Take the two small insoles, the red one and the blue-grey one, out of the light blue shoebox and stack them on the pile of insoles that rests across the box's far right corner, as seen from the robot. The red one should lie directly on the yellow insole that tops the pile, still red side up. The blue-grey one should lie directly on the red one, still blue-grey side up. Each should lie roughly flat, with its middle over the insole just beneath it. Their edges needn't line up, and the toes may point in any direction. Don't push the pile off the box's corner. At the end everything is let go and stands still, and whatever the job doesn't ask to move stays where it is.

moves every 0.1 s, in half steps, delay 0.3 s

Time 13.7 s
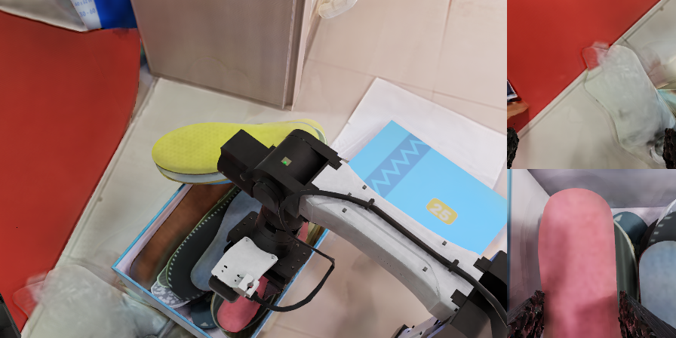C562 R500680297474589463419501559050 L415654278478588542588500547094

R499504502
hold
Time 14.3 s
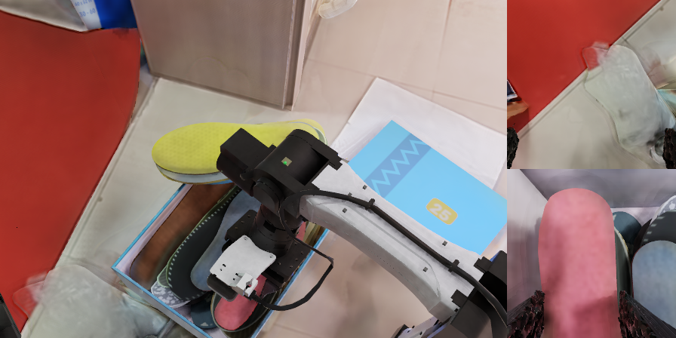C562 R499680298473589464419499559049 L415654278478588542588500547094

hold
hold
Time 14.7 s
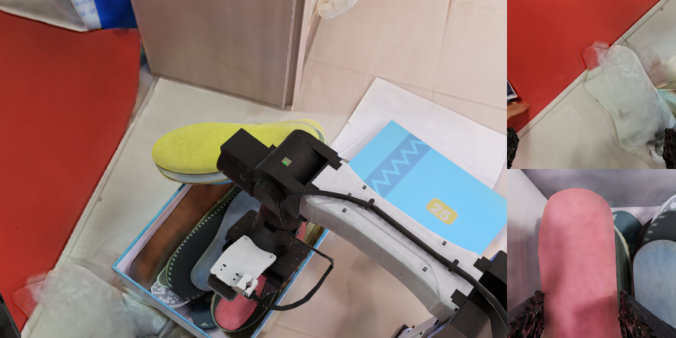C562 R500680298473589464419499559049 L415654278478588542588500547094

R499474502504508506500
R497450505507518513500
R492412525513538518500
R482382545518554522500
R472378578516570517500
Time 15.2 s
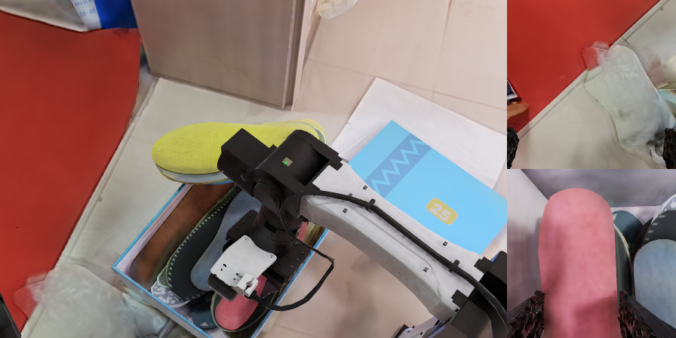C562 R500679298471589465421498561049 L415654278478588542588500547094

R471394597511578510500
R469432623504580500500
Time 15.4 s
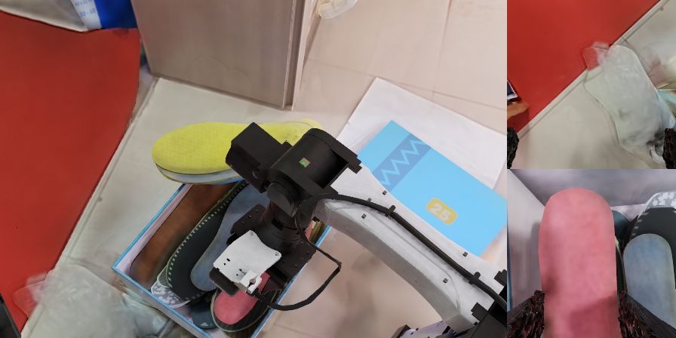C562 R499670301462589474429489569049 L415654278478588542588500547094

R466468642498578490500
R463502656497572485500
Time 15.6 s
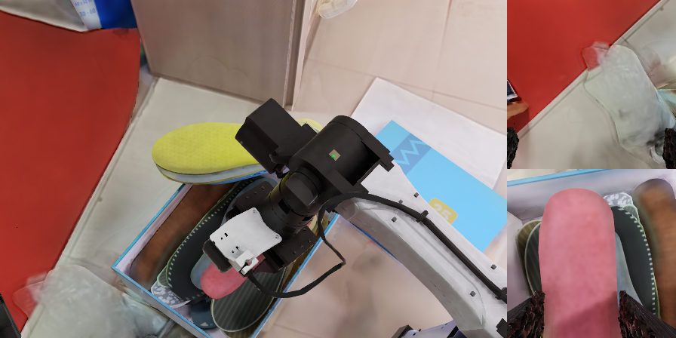C562 R496659307451586486443480580049 L415654278478588542588500547094

R464512659499566484500
R471524645501554485500
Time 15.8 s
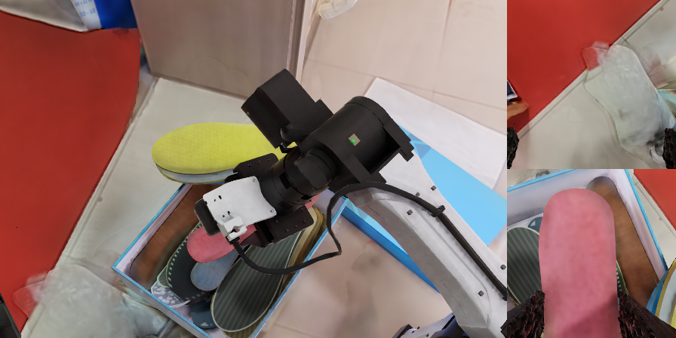C562 R493654316448585496459480589049 L415654278478588542588500547094

R478530632503546486500
R487536601502532487500
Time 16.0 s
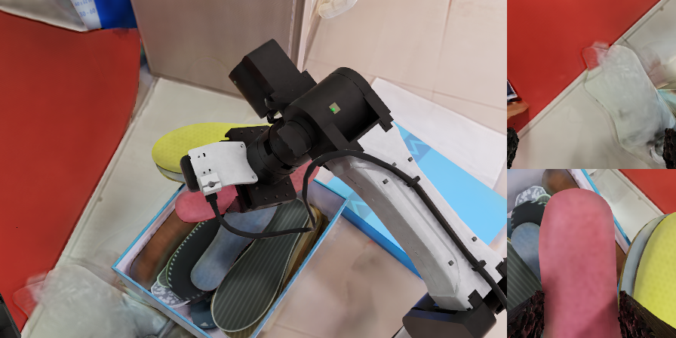C562 R490654328451587502474483595049 L415654278478588542588500547094

R490538578502522487500
R495530549501512489500
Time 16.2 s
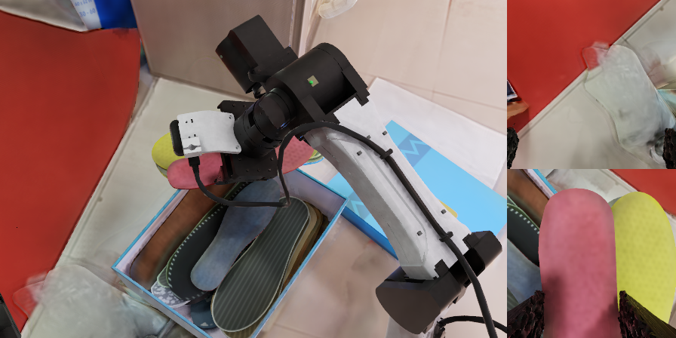C562 R487656338453588507484483597049 L415654278478588542588500547094

R495522536503508490500
R500516527502506492519
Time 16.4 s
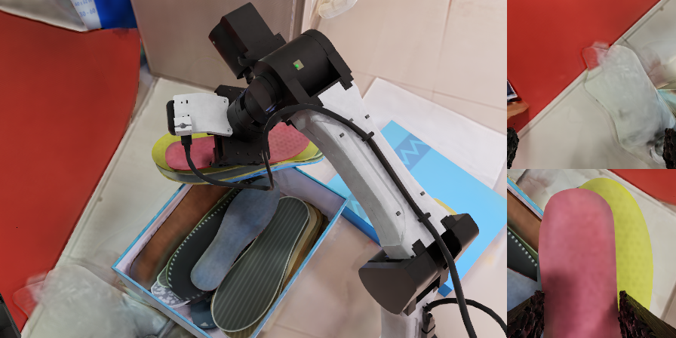C562 R486658343455589509490485598049 L415654278478588542588500547094

R502514523502506492519
R503514521504506493511
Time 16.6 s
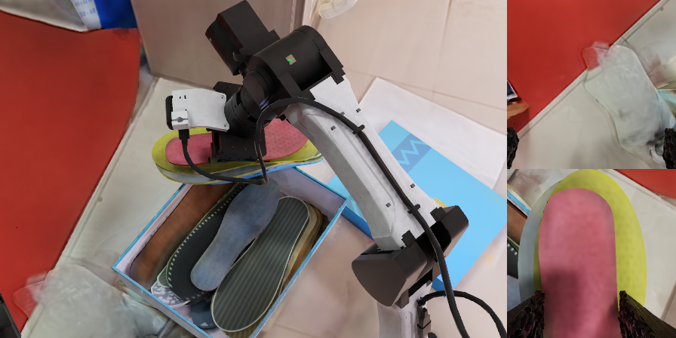C562 R486659344456589509491486598049 L415654278478588542588500547094

R501514521504504493500
R501516521504504493500
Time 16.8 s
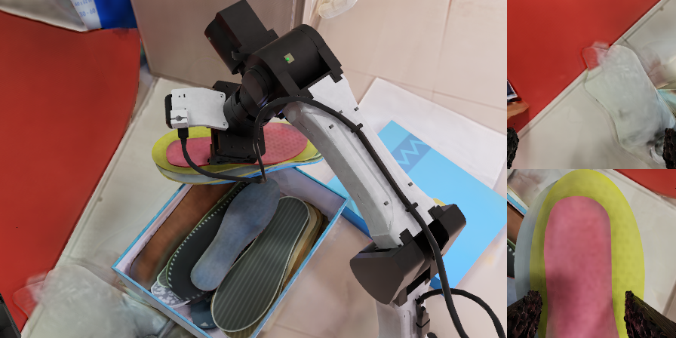C562 R486659345456589509491486599067 L415654278478588542588500547094

R501516521504504493500
R499514520504504493500
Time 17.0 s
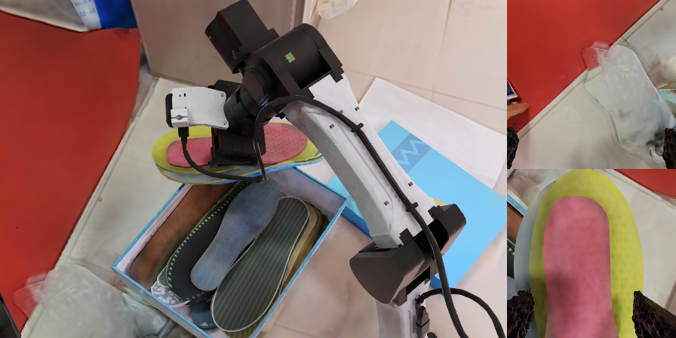C562 R486659345456589509491486599067 L415654278478588542588500547094

R499510515503504495500
R497502510
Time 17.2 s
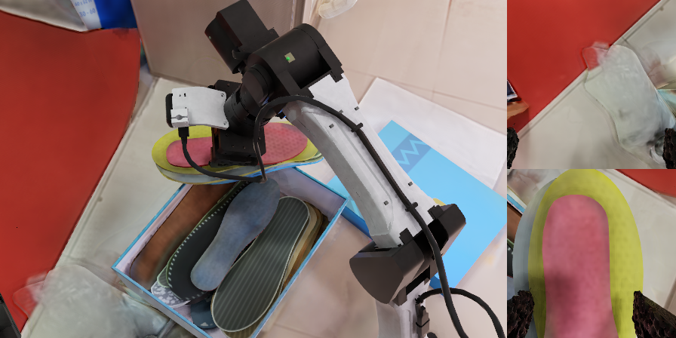C562 R486660345457590509491486599067 L415654278478588542588500547094

R498496504
hold
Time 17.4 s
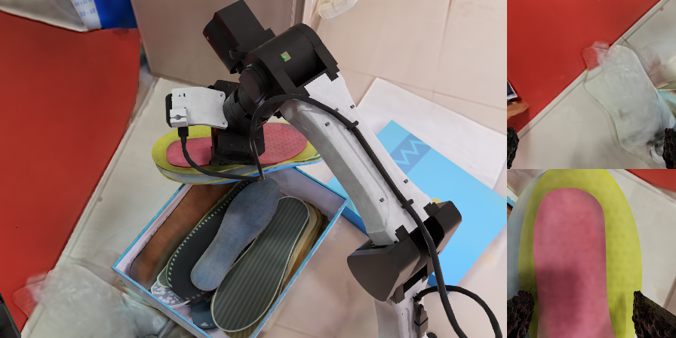C562 R486662347459591510492486599067 L415654278478588542588500547094

hold
hold
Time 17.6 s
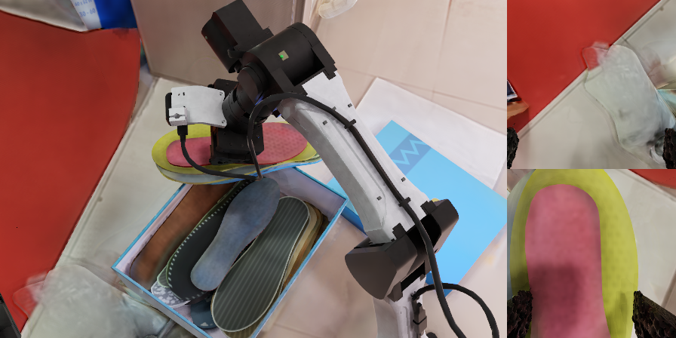C562 R486661347460591511493485599067 L415654278478588542588500547094

hold
hold
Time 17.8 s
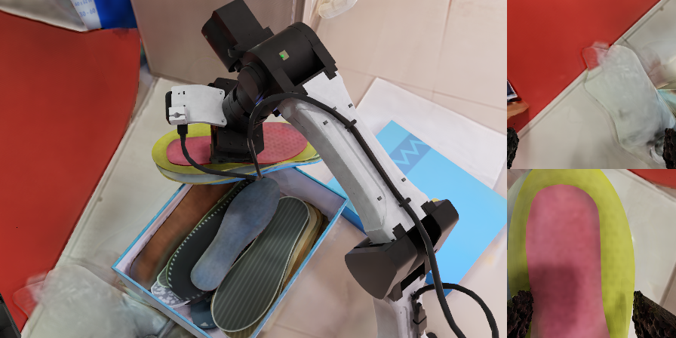C562 R486661347460591512493484599067 L415654278478588542588500547094

R497474487505492507500
R497448476513486514500
R494440432517462515500
R493434386520438517500
R491448345520416514500
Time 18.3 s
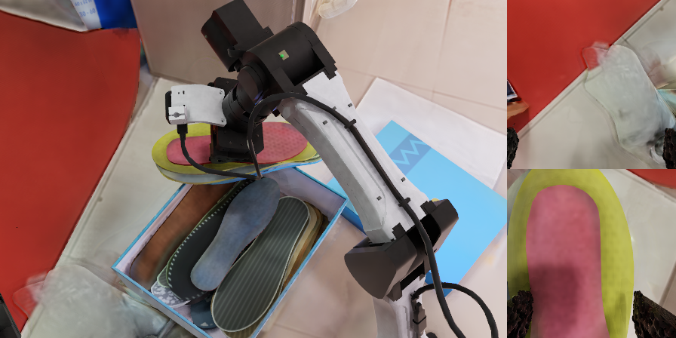C562 R486661348459591512493484598067 L415654278478588542588500547094

R485468326516404513500
R485510335512400511500
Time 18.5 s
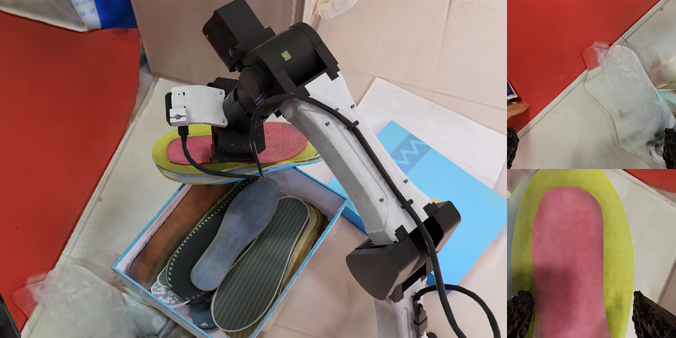C562 R487659343458590511485481597067 L415654278478588542588500547094

R488544348511400510500
R489580380508412511500
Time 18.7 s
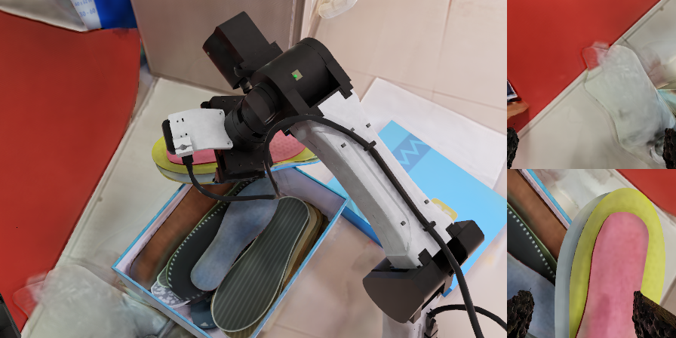C562 R486655330454589505464476590067 L415654278478588542588500547094

R486594408507424513500
R485590441500446509500
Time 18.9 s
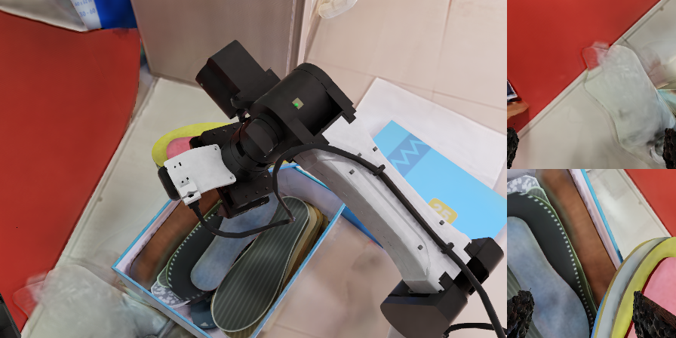C562 R486660318457590494444478580067 L415654278478588542588500547094

R483580462495462506500
R482542478495476509500
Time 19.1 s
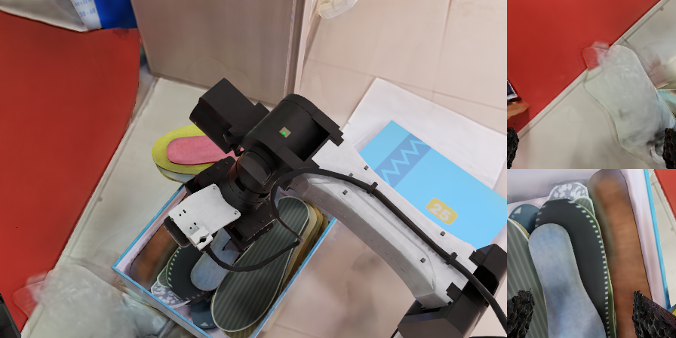C562 R486670310461591485430481568067 L415654278478588542588500547094

R485522481495482509500
R488508480495486509500
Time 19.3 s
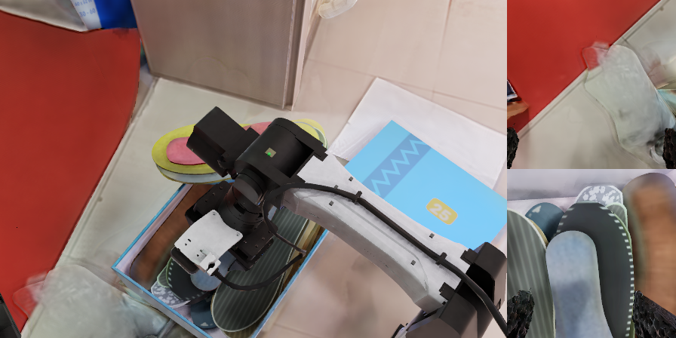C562 R486677308463591481423482562067 L415654278478588542588500547094

R491504478495488506500
R495506475493490505500
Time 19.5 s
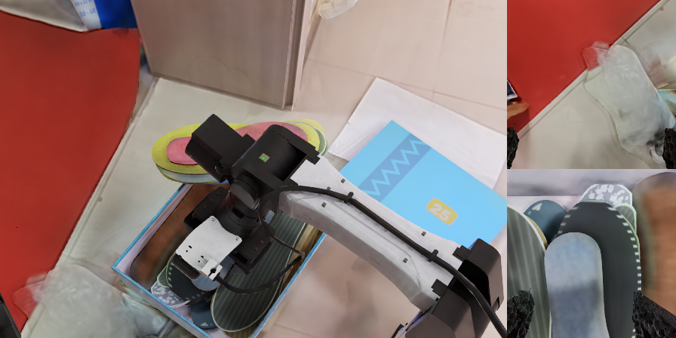C562 R485679309463591481422481560067 L415654278478588542588500547094

R497506476491490504500
R497504479494492504500
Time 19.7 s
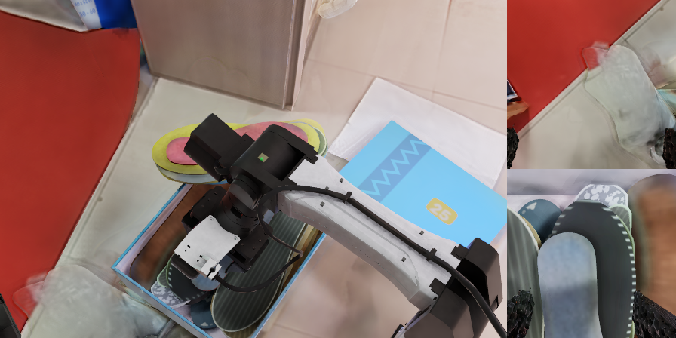C562 R485679309462591481422480559067 L415654278478588542588500547094

R497500487496494503500
R500500491
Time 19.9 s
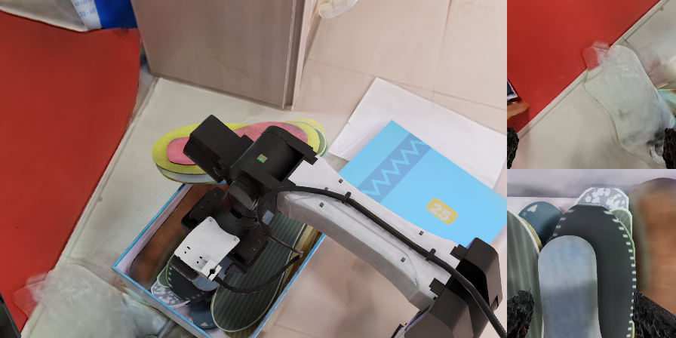C562 R484680307462590479421480558067 L415654278478588542588500547094

hold
hold
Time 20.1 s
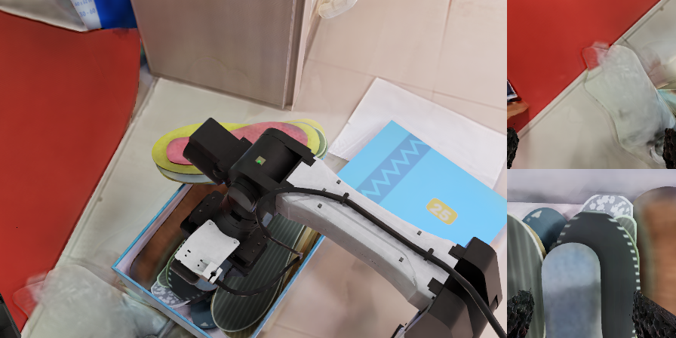C562 R484680306462589477420480556067 L415654278478588542588500547094

hold
hold
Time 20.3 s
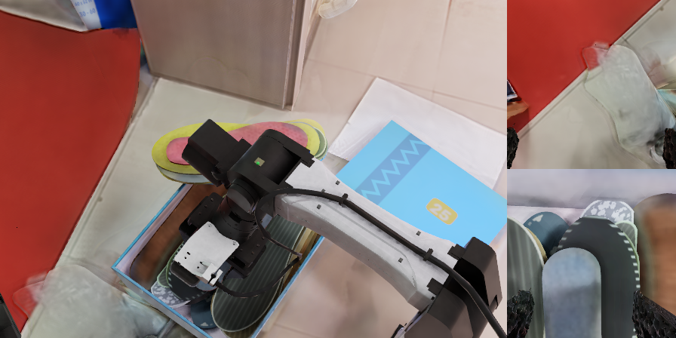C562 R484680306461589476419480556067 L415654278478588542588500547094

hold
hold
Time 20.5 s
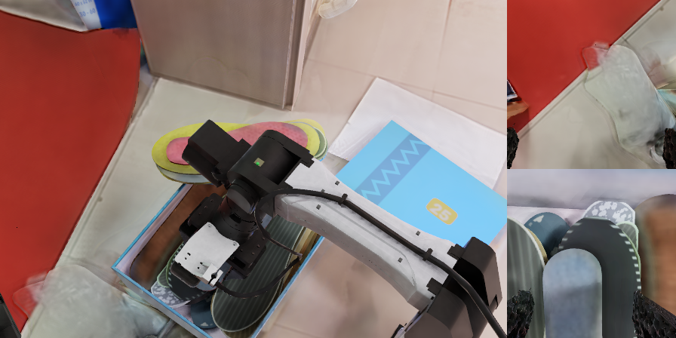C562 R484680306461589476419480556067 L415654278478588542588500547094

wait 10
R503510499497500496500
R504522497495500493500
R505534496492500489500
R505542496491500487500
R501544498491500487500
R497544501489500486500
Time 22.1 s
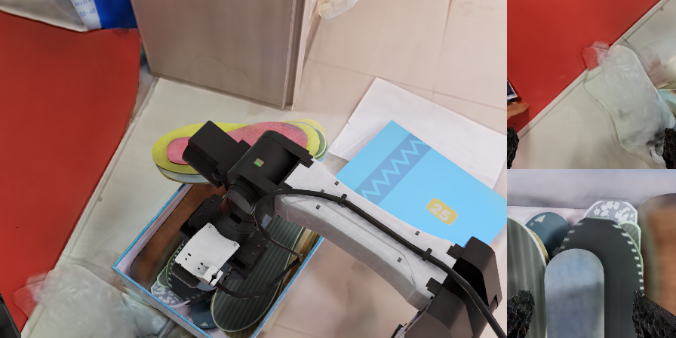C562 R484681305462589475419482556067 L415654278478588542588500547094

R496540503491500487500
R497536501492500489500
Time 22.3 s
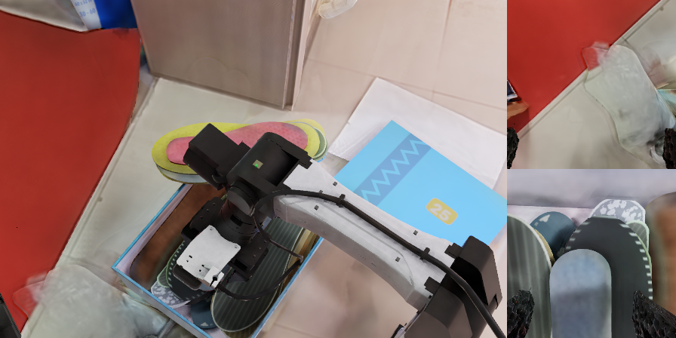C562 R485683305464590474419484556067 L415654278478588542588500547094

R497528501493500492500
R497526501495500493500
